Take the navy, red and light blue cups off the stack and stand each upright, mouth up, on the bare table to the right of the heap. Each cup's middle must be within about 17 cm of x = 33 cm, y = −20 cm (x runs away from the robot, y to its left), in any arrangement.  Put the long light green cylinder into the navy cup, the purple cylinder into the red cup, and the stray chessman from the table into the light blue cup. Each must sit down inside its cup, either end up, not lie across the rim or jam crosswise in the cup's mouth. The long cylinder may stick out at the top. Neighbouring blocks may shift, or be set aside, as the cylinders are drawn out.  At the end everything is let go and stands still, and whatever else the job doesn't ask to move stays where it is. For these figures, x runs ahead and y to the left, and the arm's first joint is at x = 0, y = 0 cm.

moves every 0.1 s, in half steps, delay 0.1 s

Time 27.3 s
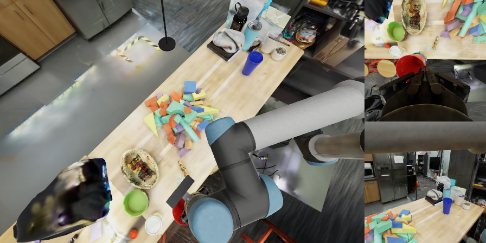C572 R507654226496600495565507576003

R500438500
R500446500
R500446500
R500444500
R500442500
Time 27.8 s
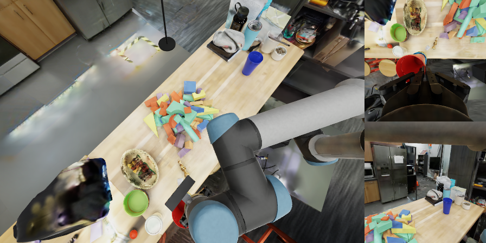C572 R507647226496600495565507576003

R500440500
R500438500
R502438500
R502448500
R502462500
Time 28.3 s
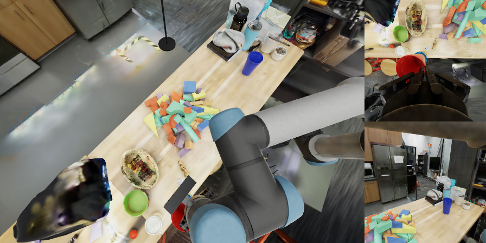C572 R507639226495600495565507576003

R500474500
R500482500
R500486500
R500490500
R500492500
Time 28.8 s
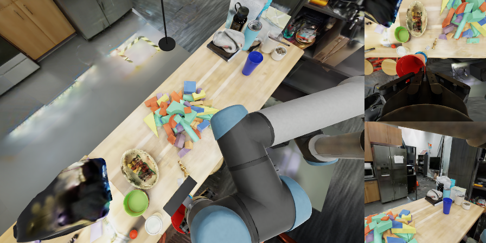C572 R507637226495600495565507576003

R500494500
hold
hold
hold
hold
